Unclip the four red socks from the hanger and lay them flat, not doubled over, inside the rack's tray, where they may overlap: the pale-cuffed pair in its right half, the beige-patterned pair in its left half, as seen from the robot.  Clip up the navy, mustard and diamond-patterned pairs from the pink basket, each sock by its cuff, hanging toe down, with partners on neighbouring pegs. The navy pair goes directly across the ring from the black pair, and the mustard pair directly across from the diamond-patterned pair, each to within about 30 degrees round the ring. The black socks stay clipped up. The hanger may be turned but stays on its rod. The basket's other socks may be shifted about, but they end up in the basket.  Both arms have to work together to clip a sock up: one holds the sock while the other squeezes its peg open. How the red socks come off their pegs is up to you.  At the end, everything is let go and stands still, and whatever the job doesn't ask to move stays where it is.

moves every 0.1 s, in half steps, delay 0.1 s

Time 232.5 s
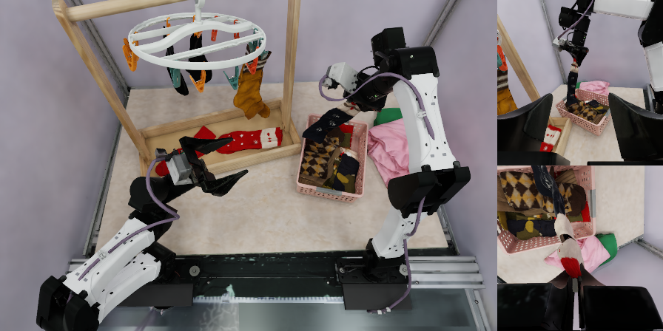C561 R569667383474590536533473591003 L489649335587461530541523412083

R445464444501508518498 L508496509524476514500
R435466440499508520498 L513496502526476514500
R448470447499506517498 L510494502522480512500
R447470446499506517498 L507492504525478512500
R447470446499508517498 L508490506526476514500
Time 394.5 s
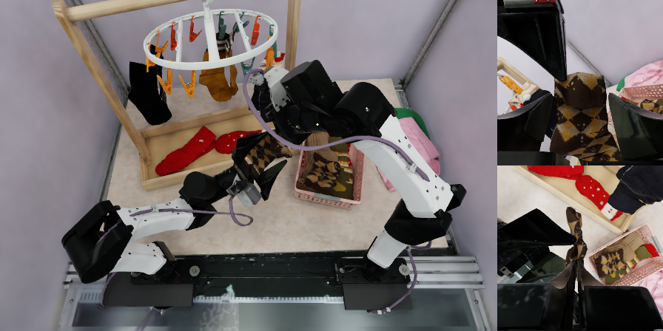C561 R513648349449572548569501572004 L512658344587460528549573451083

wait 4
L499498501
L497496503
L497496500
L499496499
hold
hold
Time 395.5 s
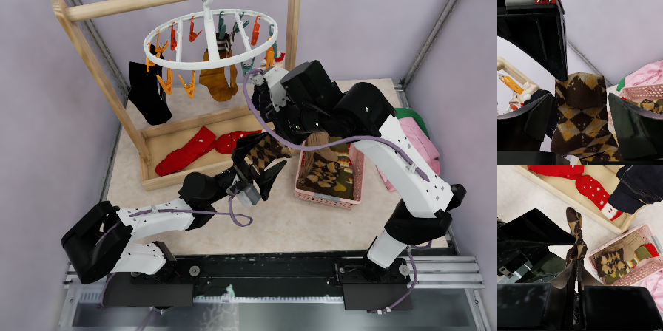C561 R513648349449572547569501572004 L511657344587460528549572451083

hold
L507500504
L511500509
L512498510
L515500516
L518498519
L519496520
L515492516
L508488512
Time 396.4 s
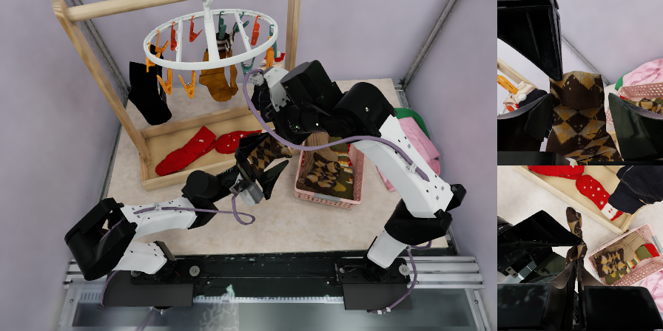C561 R513648349449572547569501572004 L514659345588462528547573450083

L505486509
L505486509
L504486510
L503488509
L500492506
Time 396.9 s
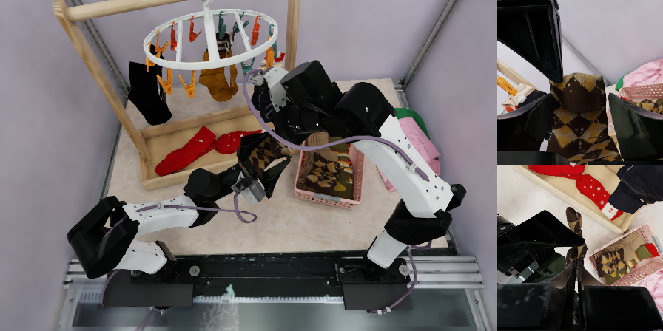C561 R513648349449572547569501572004 L514658346588461528548573451083

L500494503
L499496501
hold
hold
hold
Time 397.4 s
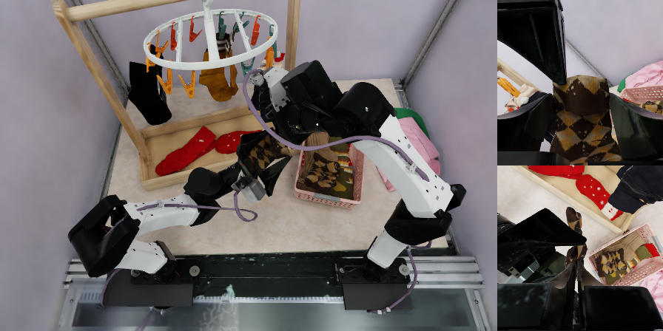C561 R513648349449572547569501572004 L514657347587460528549573452083

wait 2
L501502499499500499493
L500502500499500499493
L501502499497500500486
L501502499500502500486
L499500499500500500486
L499500499500500500486
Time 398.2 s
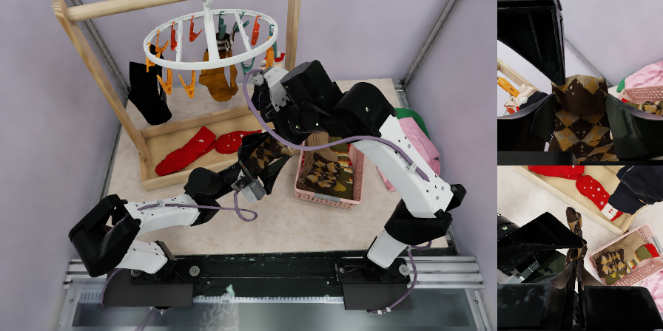C561 R512648349449572547569501572004 L514657346588460527548573451073

L500500500500500500493
L500500500500500500493
L500500500500500500493
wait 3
R501500499500500500527
R501500499500500500527
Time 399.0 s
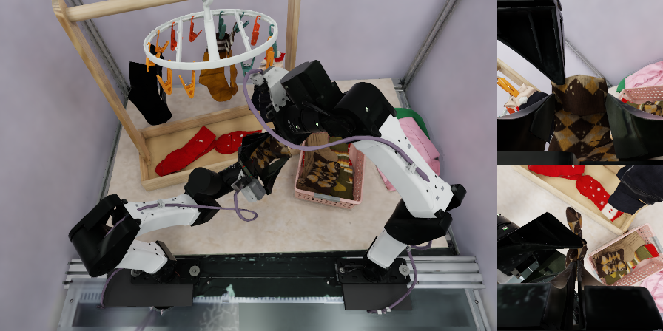C561 R512648349449572547569501572005 L514657346588460527548573451072

R501500499500500500524
hold
hold
hold
hold
R510486490501500501500
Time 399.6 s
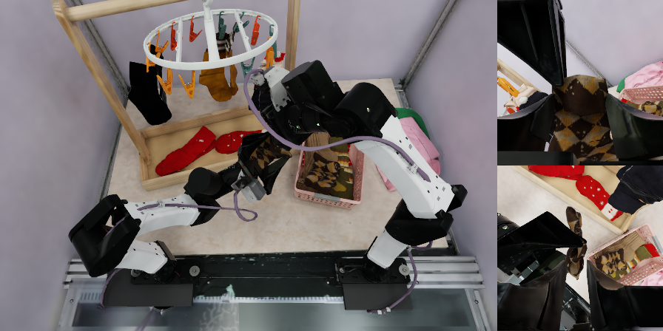C561 R513648349449572547569501572029 L514657346588460527548572451072

R520470481504500504500
R528460474505500506500 L470496500493498493490
R532452470508500506500 L440494504488494484490
R529450470508500506500 L419492504484492480490
R519464479507500504500 L401486502483490473490
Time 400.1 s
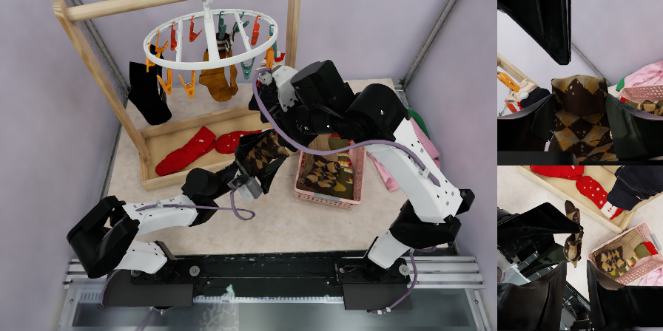C561 R516644346447570549569502573029 L511658347586459530550570449072

R512480489 L398480502483488470490
R507492496 L404484502480488470490
R504496499 L404488505478488471490
R503496500 L402490507477488470490
R503494500 L405496510475488471490
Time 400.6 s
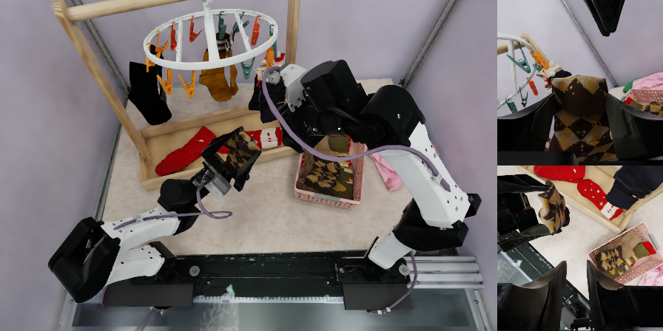C561 R518641344446568549569502573029 L491654348575448541566554447072

R501494499 L405500510475490471490
R500494500 L408504510473490471490
L411508510473492474490
R481498509508502506505 L412510508471492472490
R464496514515506513505 L413518513467494473490
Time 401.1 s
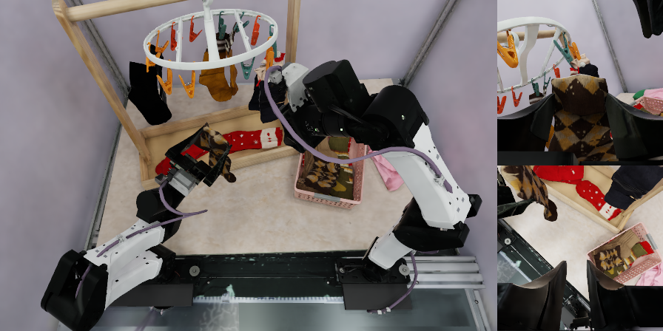C561 R518640343446567551569501572030 L474649348562440550578538450072

R451492518521506519500 L423528517464496476490
R444480525527508526505 L424534519463498478490
R441464533534512534500 L426536520461500476490
R442460535536512535500 L429538520461502476490
R432456539540514540500 L457540518467504482490
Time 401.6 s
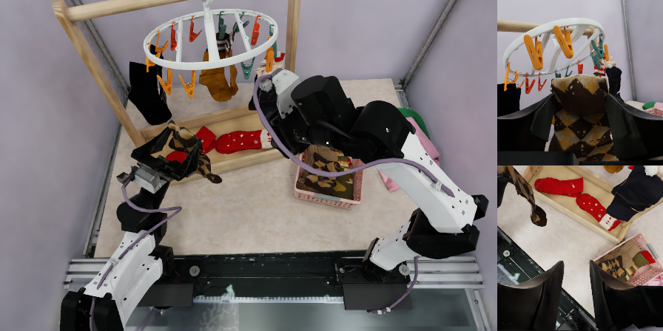C561 R510641345443557559571497571038 L454645350545436562588518455072

R425454543542514542500 L488542514472510491490
R418452544545516545508 L508542512477512496490
R415446544548516548508 L509542516480508499490
R416440545552518550508 L508538514483504499490
R421434544552518550500 L504536516483502499490
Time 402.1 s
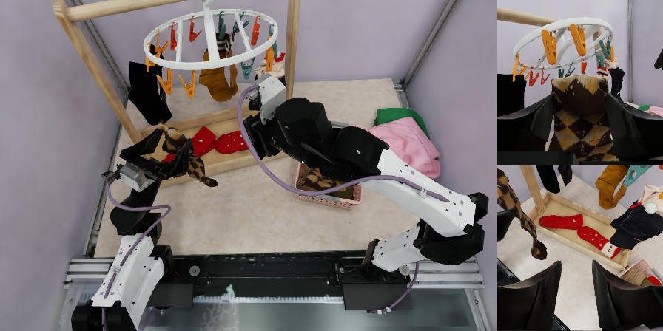C561 R495641350438531572575496566046 L452646349544437564587511451072

R426430544553518551500 L502532514486502500490
R429426542553518551500 L501522510492500500490
R426438541554518548500 L501510504
R424450539551516546500
R430456533548514543500
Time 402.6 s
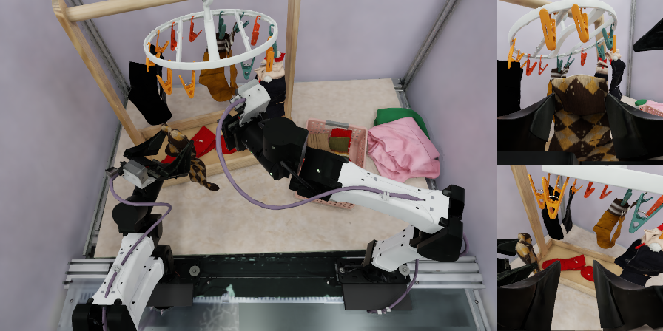C561 R480634356442494581581499558047 L452650351544441568586508450072

R444456528544514538500 L500494497
R460454518540512534500 L500494497
R480460511530508526500 L500494497
R486466505525506521500 L497494497
R489470505522504518500 L497494497
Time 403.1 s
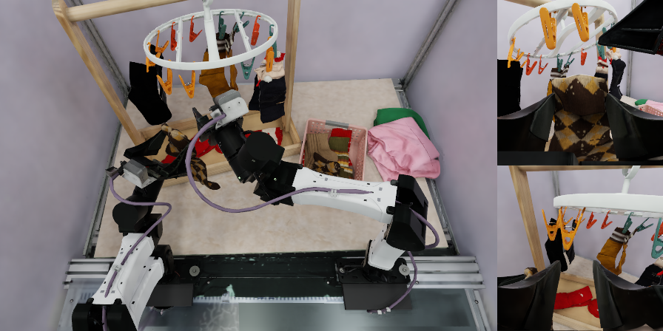C561 R471630361450470581585503553047 L452650351544441568586508450072

R484478504521504516500 L499494499
R480484505519504512500 L500496497
R479482504518504511500 L500496497
R483476502518502511500 L499496499
R487472501518502513500 L499496499
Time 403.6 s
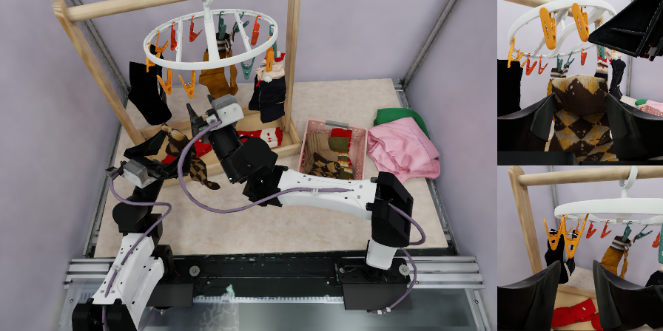C561 R468630362454462580586504551047 L452650351544441568586508450072

R492476500515502510500 L499496499
R493482498512500507500
R494486497510500502500
R496486496508498500500
R496490496508498500500
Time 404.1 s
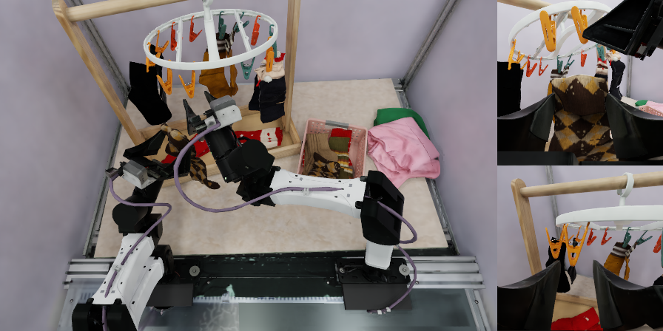C561 R467627363458456579587507550047 L452650351544441567586508450072

R494492497507498499500
R494496497507498499500
R492498497
R492500497
R496500498
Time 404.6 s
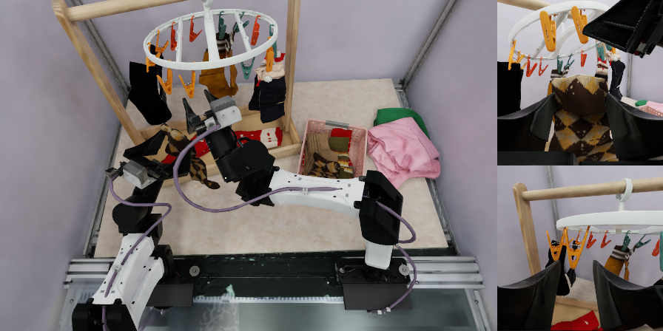C561 R466626363458454578587505550047 L452650351544441567586508450072

hold
hold
hold
hold
R498478510493502504509
R494458520487504509509
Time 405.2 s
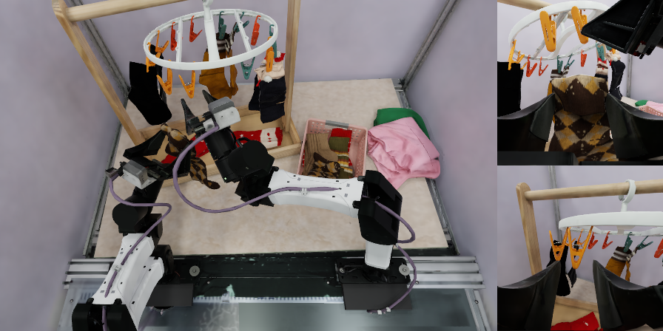C561 R466626362457453577586504551049 L452650351544441567586508450072

R491460525486504508506
R491488528486504502500
R486524529486502494500
R482538533488502490500
R483532535489502491500
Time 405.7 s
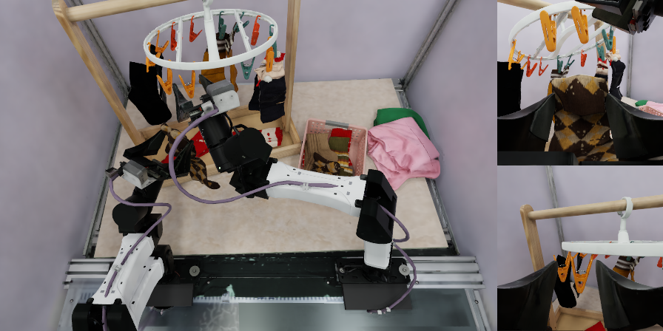C561 R464617364459452578585511551055 L452650351544441567587508451072

R490522534492504494500
R496514525493502496500
R497514517494502497500
R497516511494500497500
R497514511
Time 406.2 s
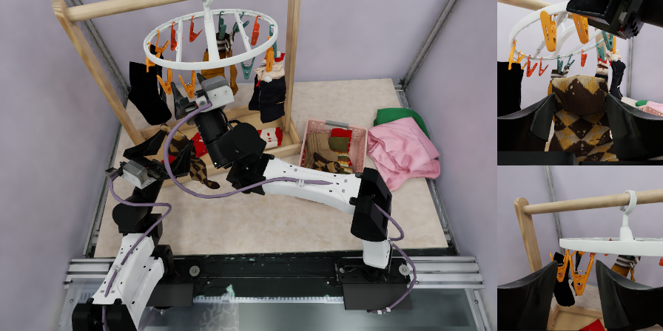C561 R463618367460454579586510550055 L452650351544440567587508451072

R498514510
R498514510
R500512511
R500510508
R500506506
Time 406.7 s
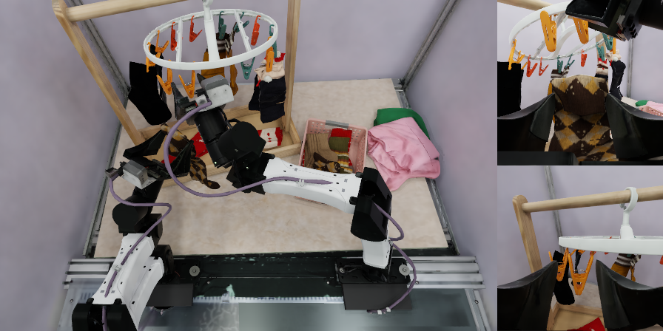C561 R463619368459456580586510550055 L452650351544440567587508451072

R499504501
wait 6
R503498500
hold
hold
R508494506491506514490
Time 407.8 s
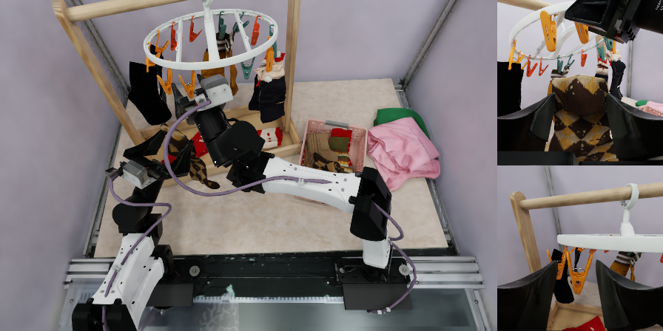C561 R462620368459456580586510550055 L452650351544440567587508451072

R515492510482512528490
R517494512473516539478
R518502511470518544485
R511510503476512533460
R507510499484508521467
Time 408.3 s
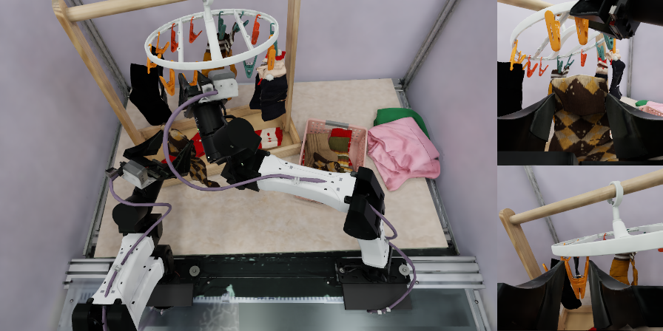C561 R465618370472459587586529541029 L452650351544440567587508451072

R504510496491502511477
R499504493494500505484
R499504493497500503484
R499504493496500501484
R499504493
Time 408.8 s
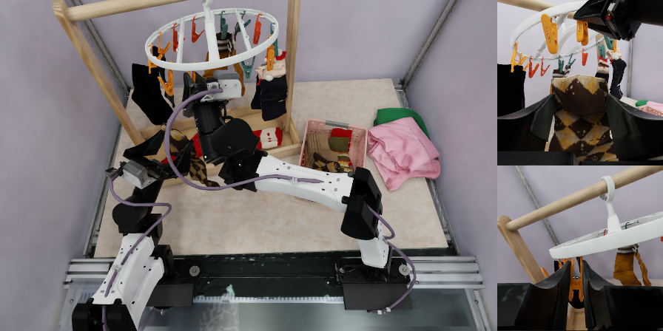C561 R465619371476461589585536539017 L452650351544440567587508451072

R497504494
R496504498513508505490
R497504503527514511490
R518504502527498511490
R542506501520480506490
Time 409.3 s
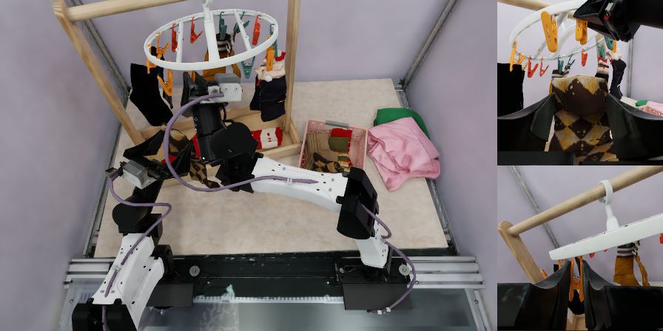C561 R465619371480456588584539538017 L452650351544440567587508451072

R571498500513464502490 L524494516493508504490
R592468496510454507490 L548486534487518509490
R574458491507462513490 L548484534487518509490
R554476496504464510490 L557478540487520512490
R534506504501466501490 L562482537485524514490
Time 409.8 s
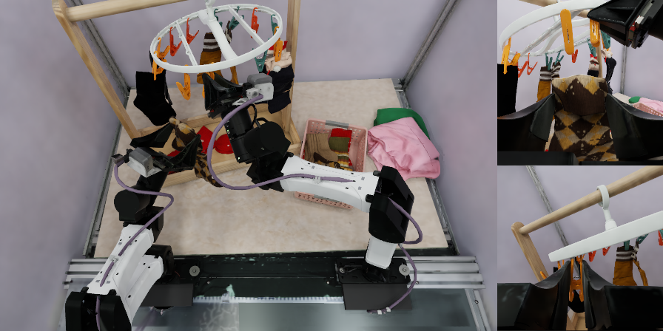C561 R477618371468450580575539554017 L457649356549446568583506445072

R512534507500472492490 L556480524490522512490
R503530506500478492490 L560472523491524514490
R501512499500486494490 L555478520491522514490
R506504497502492496490 L557472520491522514490
R506502495504494496490 L543478511495518510490
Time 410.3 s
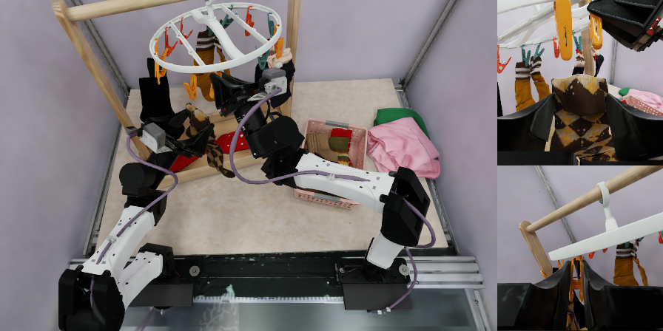C561 R479621372460451577568540561017 L466647363560456567576505436072

R507498496504494496490 L534482507495516510490
R507498496504496496490 L528480504497516508490
R506496497 L530470502497516508490
R503498497 L530468500498516507490
L527474497498514507490
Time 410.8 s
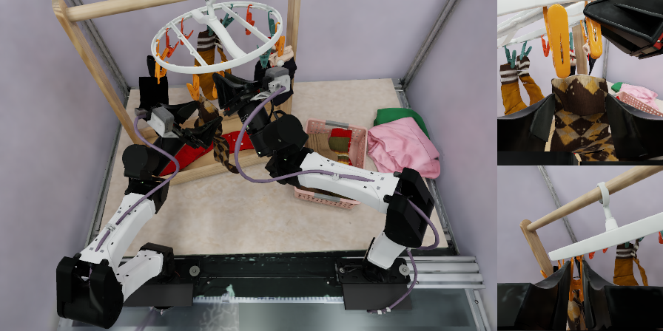C561 R480620372458450576568539563017 L471644367566462565571505430072

R496502498 L524478497500514506490
R496502498 L523480498500514506490
L523476498500514506490
L520476495501512504490
L516476491503510503490
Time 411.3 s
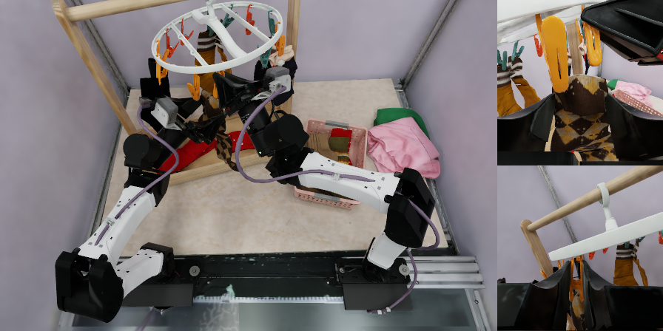C561 R480620372458450576567538563017 L474643368570466563568504427072

L513482488504508502490
L510484488504506502490
L509480489507506502490
L509480489507506502490
L506480489507506502490
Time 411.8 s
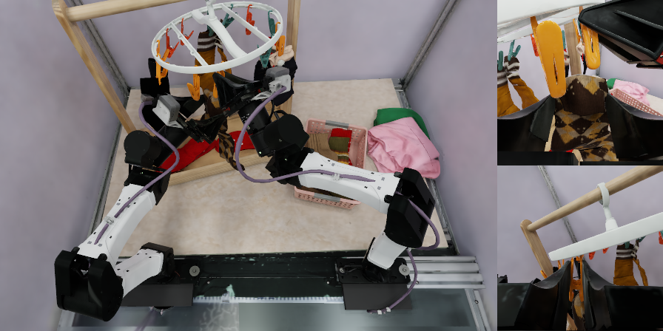C561 R480620372457450576567538563017 L475642368571467562567504425072

L506484492506504500490
L503492494
L500496497
L499496499
L497496500
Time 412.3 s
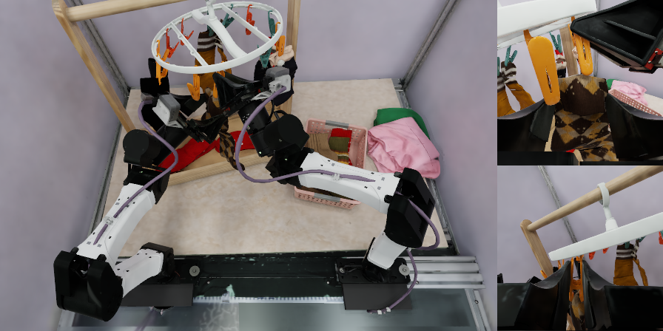C561 R480620372457450576568538563017 L476641367573467559565506424072

L497496500
L497496500
L497496500
L497496500
L499496499
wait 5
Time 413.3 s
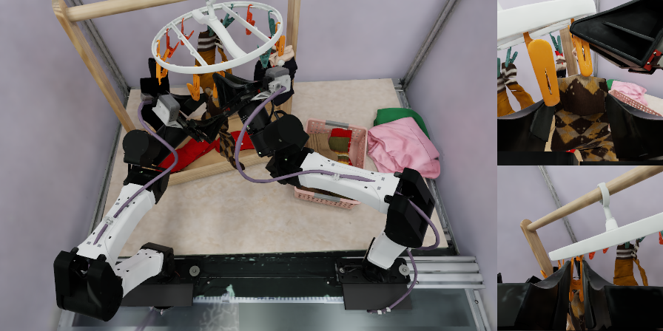C561 R480620372457450576568538563016 L476640367573466559565506424072

hold
hold
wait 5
L497502500497504500490
L494500497496510498490
L496500496496510498490
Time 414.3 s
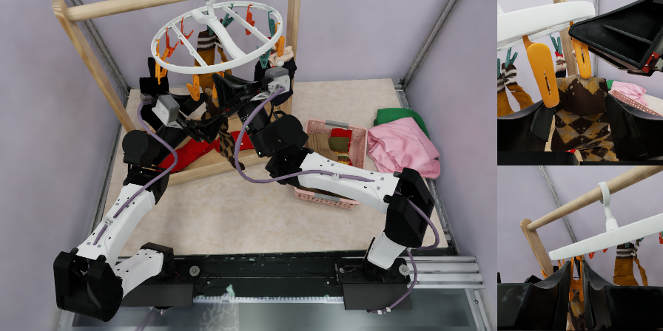C561 R480621372457450576568538563016 L476640367573466559564506424072

L499498496497510500490
L503500497497508500490
L503502500497506500490
hold
hold
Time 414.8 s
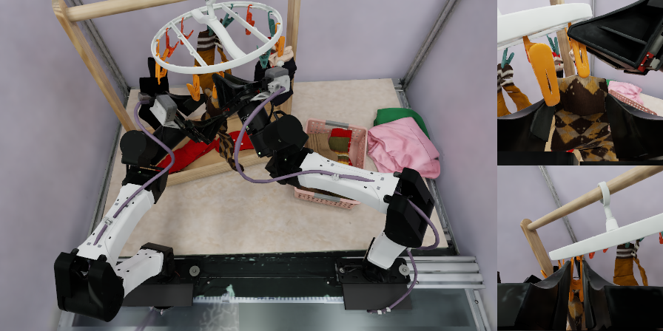C561 R480621372457450576568538563016 L476640366575466557562506422072

hold
hold
hold
hold
hold
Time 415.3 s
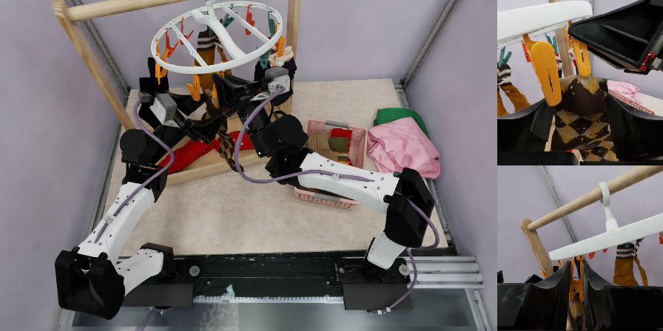C561 R480621372457450576568538563016 L476640366576466556561505421072

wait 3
L500494503
L501490504
L500486506
L501488507
L505486511
L509482513494500503490
